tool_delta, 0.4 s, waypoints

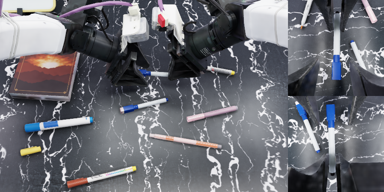R 64 631 469, -75 66 3, 6 2 100, 8. L 5 641 476, 91 41 -6, -5 -2 -100, 48. Camera 701, 1 84 54, 100 -1 0

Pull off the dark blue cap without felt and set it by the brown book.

R498501501500500500492 L497501500500499499501
